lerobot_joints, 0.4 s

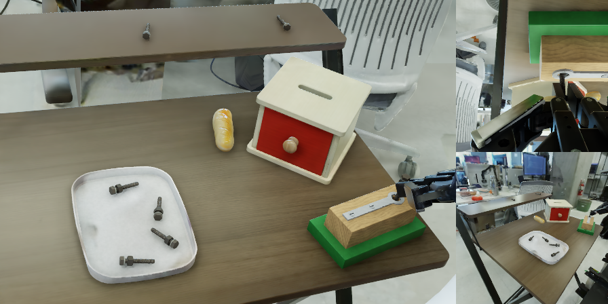R joints -18 29 -17 -126 102 135 -145, 539 -250 85, 68 27 -68, -37 93 0, 13. Camera -97 213 690, 74 -22 -63, -17 -98 15
{"j1.pos": -18.1, "j2.pos": 29.5, "j3.pos": -16.9, "j4.pos": -126.3, "j5.pos": 102.2, "j6.pos": 135.2, "j7.pos": -144.8, "grip.pos": 15}

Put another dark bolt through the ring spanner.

{"j1.pos": -18.2, "j2.pos": 30.1, "j3.pos": -16.8, "j4.pos": -126.1, "j5.pos": 102.4, "j6.pos": 135.2, "j7.pos": -145.1, "grip.pos": 0}
